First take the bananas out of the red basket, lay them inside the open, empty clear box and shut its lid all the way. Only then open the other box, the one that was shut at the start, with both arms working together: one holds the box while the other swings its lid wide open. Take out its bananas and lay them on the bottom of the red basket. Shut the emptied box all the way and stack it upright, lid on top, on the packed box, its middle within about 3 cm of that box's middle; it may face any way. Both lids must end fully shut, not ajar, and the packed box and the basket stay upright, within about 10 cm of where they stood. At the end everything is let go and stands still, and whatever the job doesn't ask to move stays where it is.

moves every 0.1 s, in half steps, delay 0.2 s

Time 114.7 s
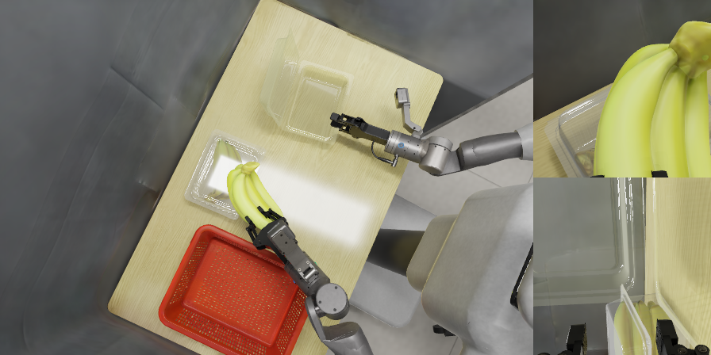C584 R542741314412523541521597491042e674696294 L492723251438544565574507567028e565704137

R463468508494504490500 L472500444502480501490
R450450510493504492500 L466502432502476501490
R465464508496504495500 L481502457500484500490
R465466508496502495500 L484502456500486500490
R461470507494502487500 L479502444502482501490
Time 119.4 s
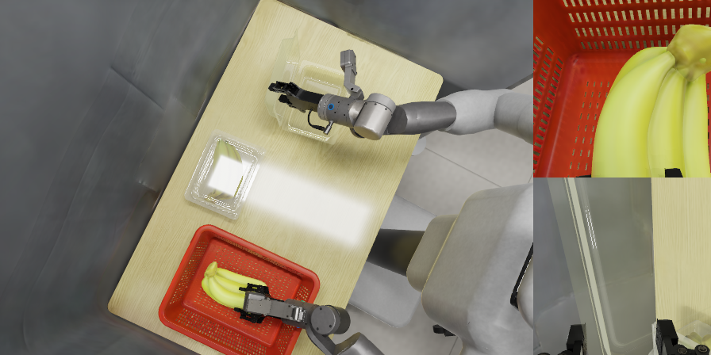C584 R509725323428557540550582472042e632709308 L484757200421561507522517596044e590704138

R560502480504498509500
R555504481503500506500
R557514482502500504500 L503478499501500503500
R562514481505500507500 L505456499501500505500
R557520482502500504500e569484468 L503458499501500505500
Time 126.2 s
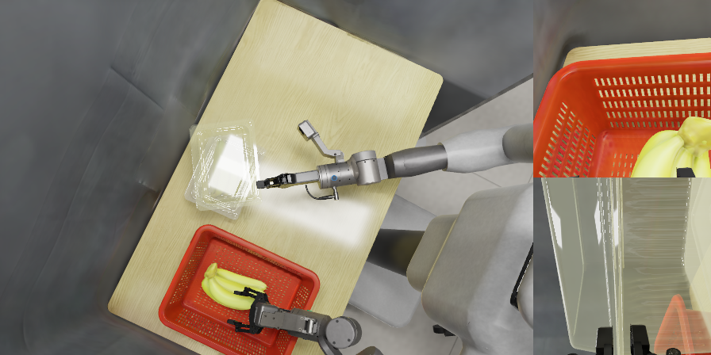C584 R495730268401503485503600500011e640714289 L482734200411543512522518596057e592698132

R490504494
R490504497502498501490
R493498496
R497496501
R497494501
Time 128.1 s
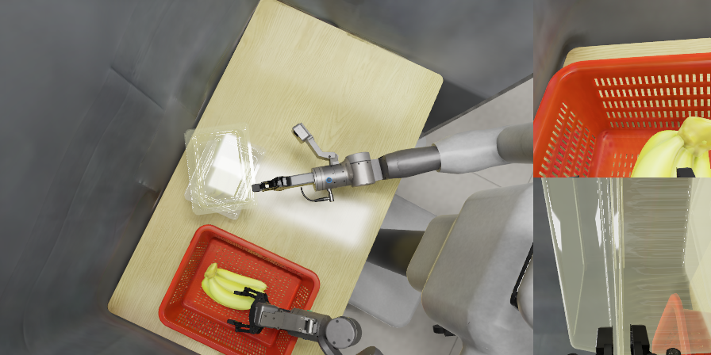C584 R493732267401502483501600501011e637714289 L482734200411543512522518596057e592698132

R500512500
R500510500
R500510500499500497528
R500510500499500497528
R500508500499500497523
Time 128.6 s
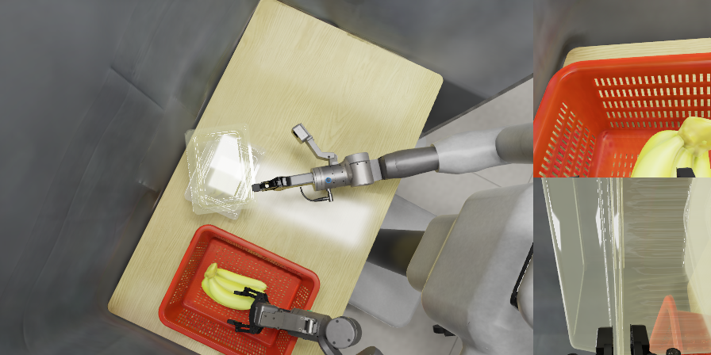C584 R493733267401501484501600501013e636714289 L482734200411543512522518596057e592698132

R500502500498500499506
hold
hold
hold
R520500505
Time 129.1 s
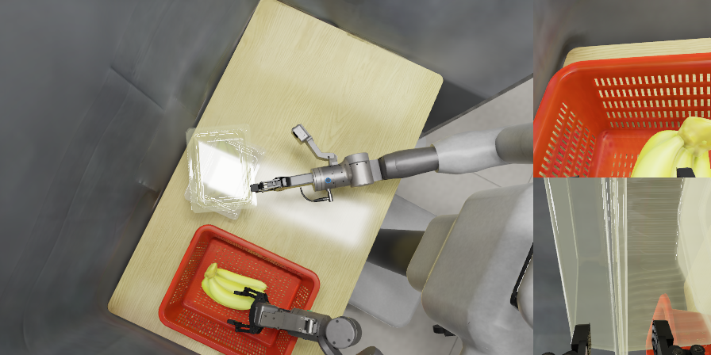C584 R493734267401502483502600500037e637714289 L482734200411543512522518596057e592698132

R542500508
R554494515500500500508
R550490517500500500508
R540488514502500501506
R532490512502500501507
R528490512500500500506
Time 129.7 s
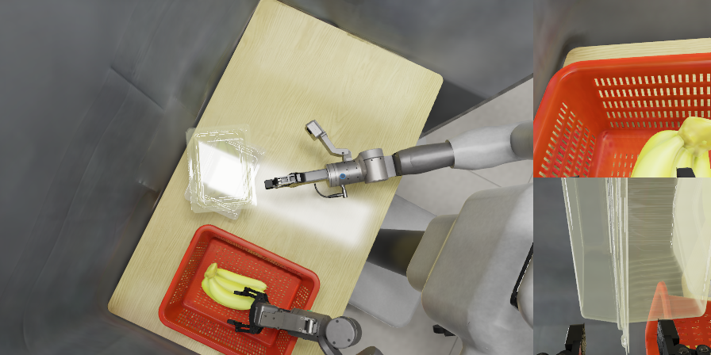C584 R502733269401502483502600500044e645712291 L482734200411543512522518596057e592698132

R522490510
R518492508
R515494506
R515496506
R515494506
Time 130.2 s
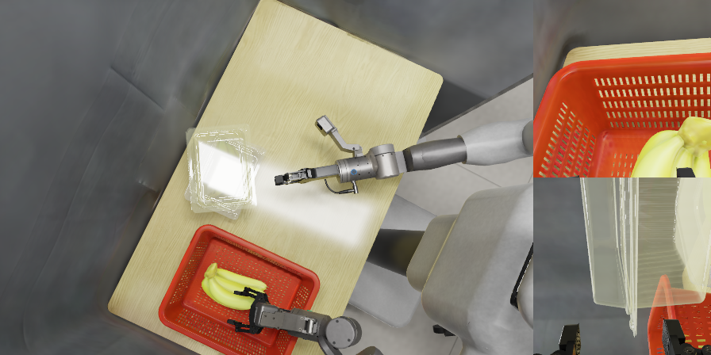C584 R508731272401502483502600500050e651710293 L482734200411543512522518596057e592698132

R514494508
R509494505
R505496503
R502496501
hold
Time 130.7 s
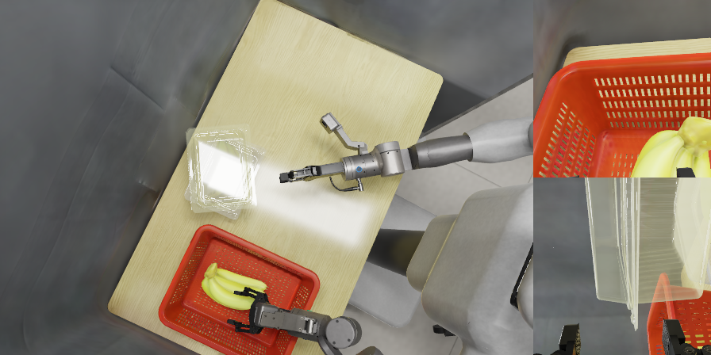C584 R510731273401503483502600500050e653709294 L482734200411543512522518596057e592698132

hold
hold
hold
hold
hold
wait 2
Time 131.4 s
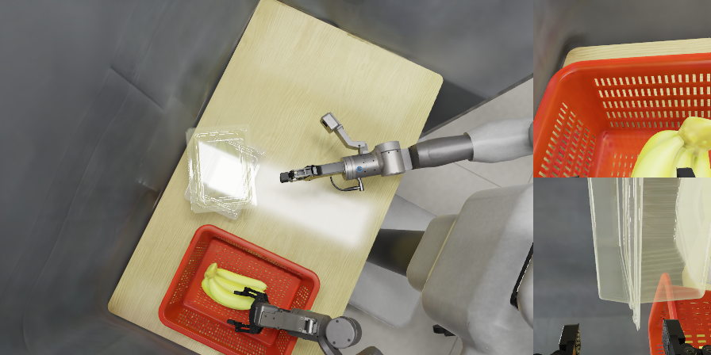C584 R510730273401502483502600500050e653709294 L482734200411543512522518596057e592698132

hold
hold
hold
hold
hold
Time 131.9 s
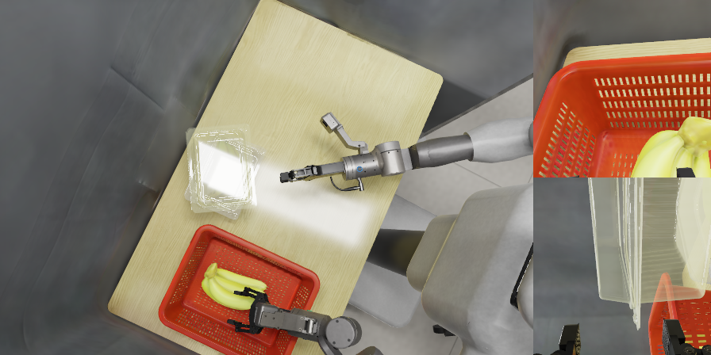C584 R510730273401502483502600500050e653709294 L482734200411543512522518596057e592698132

hold
hold
hold
hold
hold
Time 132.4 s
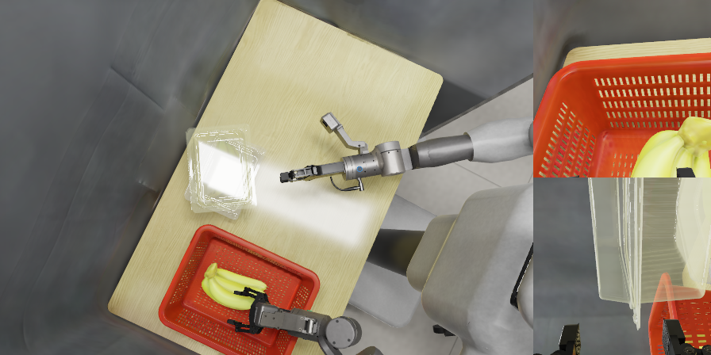C584 R510730273401502483502600500050e653709294 L482734200411543512522518596057e592698132

done
